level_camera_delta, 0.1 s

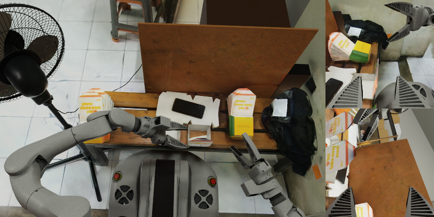R 308 1092 388, -45 0 89, 15 -98 8, 118. L 91 1128 423, 80 60 2, 1 1 -100, 73. Camera 1348, 0 90 45, 100 0 0

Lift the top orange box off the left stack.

R500500500500500500502 L429477493513493514541
